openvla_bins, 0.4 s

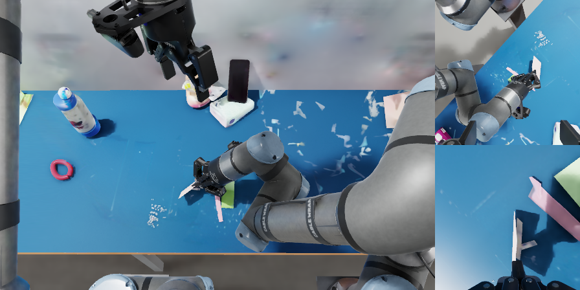R -63 117 924, -58 37 73, 59 80 6, 2. L -53 -98 536, 12 61 78, -68 -52 52, 88. Camera 913, -1 -49 -87

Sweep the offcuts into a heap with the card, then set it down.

138 137 123 128 128 128 1 128 128 128 128 128 128 255
